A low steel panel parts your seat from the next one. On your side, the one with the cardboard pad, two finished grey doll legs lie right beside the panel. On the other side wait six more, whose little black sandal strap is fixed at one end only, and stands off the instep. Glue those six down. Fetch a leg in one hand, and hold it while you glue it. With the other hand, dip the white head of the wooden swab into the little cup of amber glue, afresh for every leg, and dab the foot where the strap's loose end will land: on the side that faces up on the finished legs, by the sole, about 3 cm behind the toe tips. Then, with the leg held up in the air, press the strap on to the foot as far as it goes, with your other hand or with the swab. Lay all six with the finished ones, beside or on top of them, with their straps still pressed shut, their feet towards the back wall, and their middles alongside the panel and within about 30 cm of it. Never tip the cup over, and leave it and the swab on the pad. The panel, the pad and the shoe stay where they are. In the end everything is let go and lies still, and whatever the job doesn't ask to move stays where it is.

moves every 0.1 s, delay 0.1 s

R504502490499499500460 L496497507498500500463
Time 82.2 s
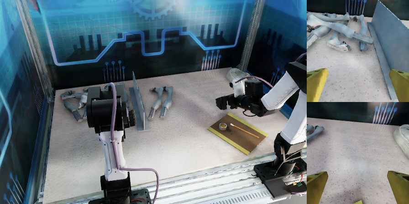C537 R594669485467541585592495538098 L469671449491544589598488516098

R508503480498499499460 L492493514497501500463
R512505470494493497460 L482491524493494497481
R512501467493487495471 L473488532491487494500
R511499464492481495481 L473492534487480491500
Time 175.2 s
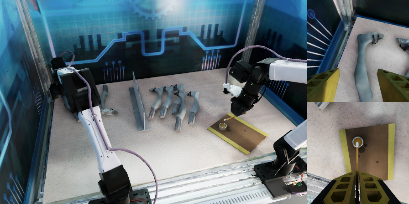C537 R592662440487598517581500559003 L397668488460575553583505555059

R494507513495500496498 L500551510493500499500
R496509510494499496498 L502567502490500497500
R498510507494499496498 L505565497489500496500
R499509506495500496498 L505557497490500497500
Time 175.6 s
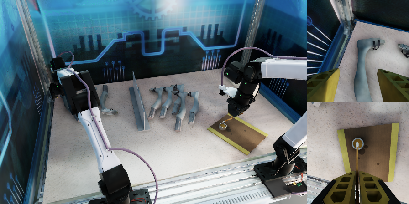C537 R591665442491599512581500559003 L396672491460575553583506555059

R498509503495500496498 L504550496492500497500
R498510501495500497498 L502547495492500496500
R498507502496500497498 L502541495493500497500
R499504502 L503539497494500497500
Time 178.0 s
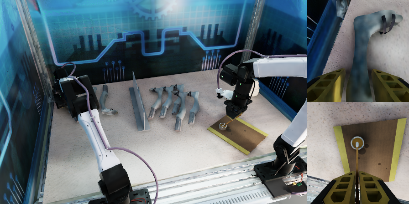C537 R591669442496600505580500559003 L396687489463581546584507554034

R500502500 L500499499500500500472
R500502500 L500499499500500500473
R500502500 L500499499500500500473
R500502500 L498472502505500502490
R500502500 L496444505509500505490
R500502500 L496424506512500507490
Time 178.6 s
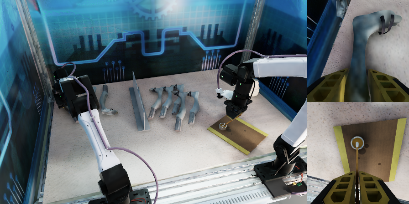C537 R591669442496600505580500559003 L397687489463581546584507554029

R500502500 L495406508515500508490
R502496497503500503498 L516408503512503500490
R504489493506500505498 L538422496507506491490
R506482491510500507498 L563439488500510482490
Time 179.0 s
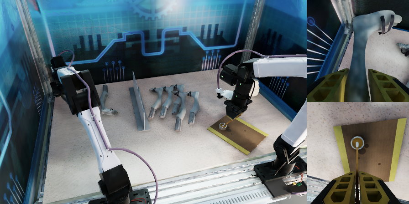C537 R591669442496600505580500559003 L397667490460575552584506555029

R507474490513500509498 L580448485497513476490
R504465495517500512498 L588453480495514473490
R502463497518499513498 L589454476495514471490
R494467499518490513498 L587455470494512471490
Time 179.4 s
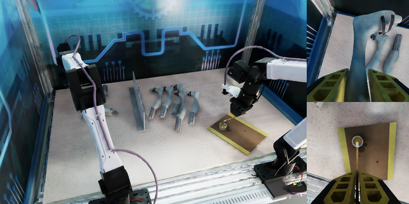C537 R592661441487598517581500559003 L418655486481584551589494544029

R487472501519482513498 L586456467494511471490
R481479504522472510498 L587458464493511471490
R475481505524464509498 L588459462493511471490
R470481507529460508498 L588461460493511471490
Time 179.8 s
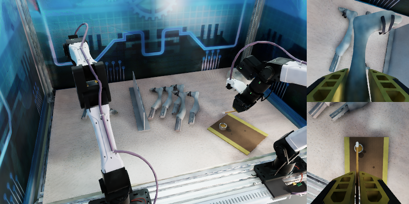C537 R590655441475592530571496570003 L441646478507590544591476535029

R466479510532459509498 L588462457492511470490
R462480510536460510498 L587466454490511470490
R459478511539461512498 L587471452488511469490
R458477510541462513498 L587478450485511468490
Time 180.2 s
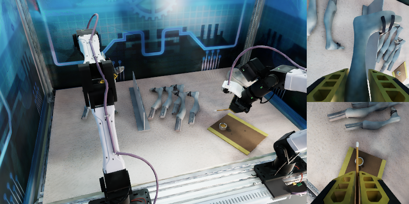C537 R583654442459583539542480588003 L464636469530588536588459526029

R457473511543463513498 L586481448482510467490
R457471511545465512498 L584485447480510468490
R457470510547466512498 L582487447479509468490
R460470508548468511498 L576489448478508470490
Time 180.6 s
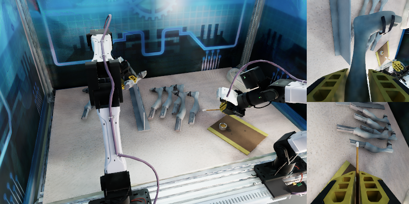C537 R574656444441568545514454588003 L488635457554583517580444522029

R463469508550469510498 L569488450478506472490
R466468506548472508498 L558489459483504477490
R468469503546475507498 L550491467487502480490
R467463507540482507498 L538500478490501486490
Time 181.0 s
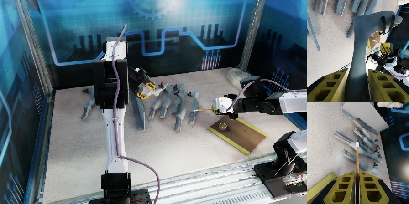C537 R566657446428550548493426567003 L507638444569573496571435526029

R465458512535487507498 L529509490492499490490
R467461514525492507498 L519506498495498492490
R471465516517496507498 L512499500496497492490
R479462515513499509498 L508493500497497492490
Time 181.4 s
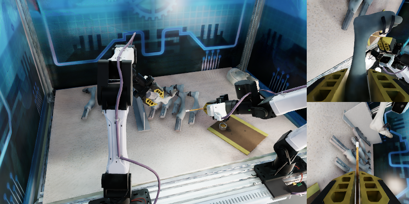C537 R558657447422542545482415549003 L514642440571570489570434528029

R486462512512500509498 L508492499496497492490
R491466508511501509498 L508492498496497492490
R493468506510501508498 L508492498496497492490
R493469506509500507498 L507493498496498493490
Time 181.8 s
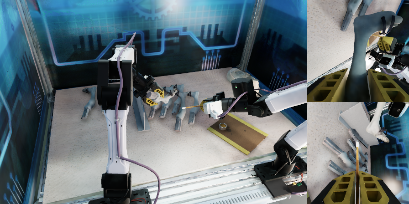C537 R555655449421540546483413546003 L515642441571569490569433529029

R494471506509500507498 L505495498497498494490
R495473505508500507498 L503496498498499496490
R497479503506500505498 L501498498498499498490
R498486501504500503498
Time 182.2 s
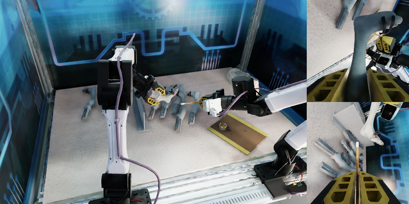C537 R554651450419534548486410542003 L516641441575565490565430531029

R499490500502500502498
R500496500
hold
hold
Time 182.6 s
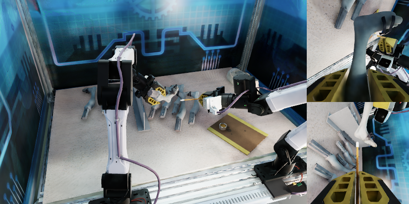C537 R553648451418531549489408539003 L516641441576565490564430532029

hold
hold
hold
hold
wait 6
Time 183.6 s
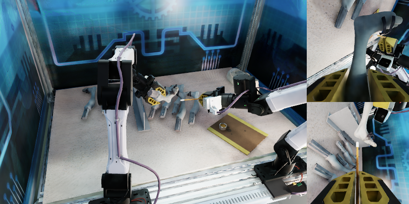C537 R553648451418531549489408539003 L516641441576564490564430532029

hold
R497500502
R493499505
R490498508
R488503510
R490507508
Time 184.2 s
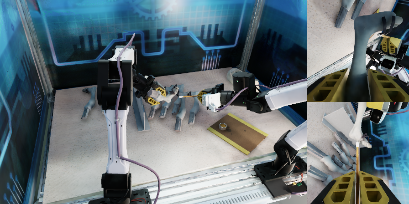C537 R551645452418529549490408537003 L516641440576564490564430532029

R492507506
R493505505
R494506505
R493507505
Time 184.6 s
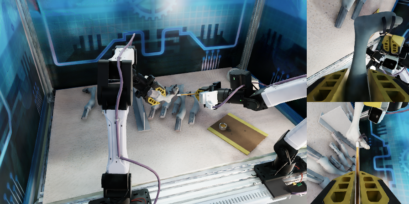C537 R549644454418529549490408537003 L516641440576565490564430532029

R493507505
R495507504
R496507503
R497506503
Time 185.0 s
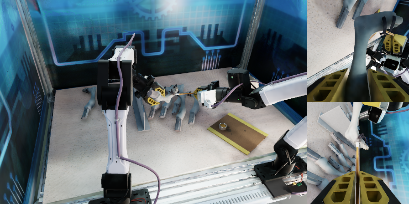C537 R548644455418530549489408538003 L516641440575565490565431532029

R497506503
R497507503
R497507503
R498506502
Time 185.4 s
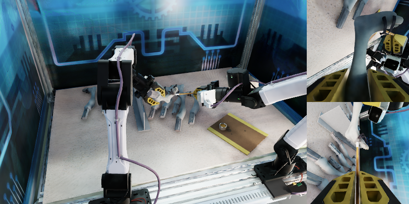C537 R548644456418531549489408539003 L516641441575565490565431533029

R499503501 L502499500
L502499500
R500498500 L502499500
R500498500 L502499500
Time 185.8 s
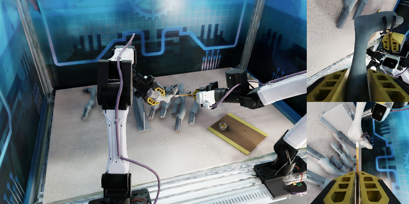C537 R547646456419532549488409540003 L516641441575565490565431533029

L502499500
L502499500
R499497500
R497496501
R497496501
R497496501
R498496501
R498496500
R498496500
R498496500
R498497500
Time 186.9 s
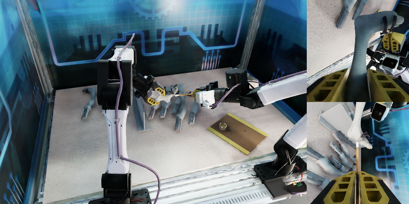C537 R547645456419532549488409539003 L516641441575565490564431533029

R498497500
R498497500
R498498499
R498498499
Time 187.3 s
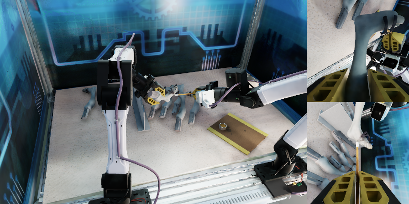C537 R547645457419532549488409539003 L516641441575565490564430532028

hold
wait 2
R505502493
R510506486499500499498
R515509481
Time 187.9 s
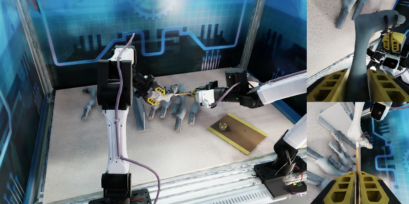C537 R547645457419532550488409539003 L516641441575565490564430532028

R520511476
R517502478 L497500501
R511495481498502497498 L494500502
R499491485497502496498 L494500502
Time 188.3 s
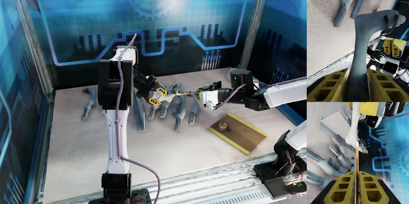C537 R548640451417527549491407537003 L517641440576564489564430532028

R491490490496503495498 L496500502
R486489501496504495498 L496500502
R485494509496504494498 L496500501
R487509518496504492498 L496500501
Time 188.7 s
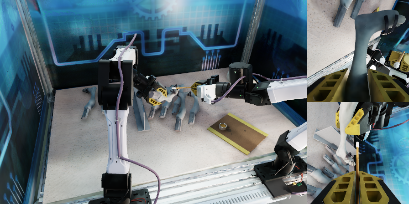C537 R542629447415523547494407536003 L517641440576564489564430532028

R488521520496504492498 L497500501
R494528516496503492498 L498500501
R500528514497503493498
R504519510498503495498
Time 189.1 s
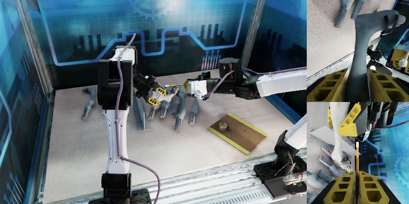C537 R536631451416528547490408538003 L517641440576564489564430532028

R505511507500503497498
R506507506500503498498
R506507506500503498498
R507508506500503497498
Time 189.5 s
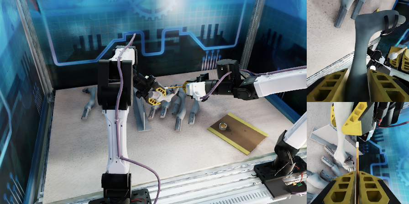C537 R535633451417530547489409539003 L517641440576564489564430532028

R507508506500503497498
R506508505500502497498
R505508504500502497498
R504508502
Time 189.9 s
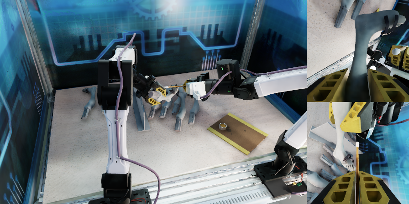C537 R536633453418530548490409539003 L517641440575565489564430532028

R503508500
R502508499
R502507499
R502507499
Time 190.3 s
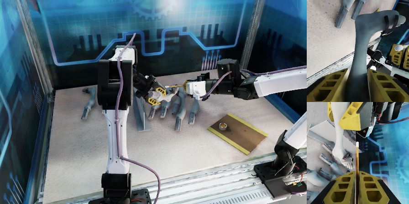C537 R536633453418530549490408539003 L517641440575565489564430532028

R501507498
R501507498
R501507498
R501506498
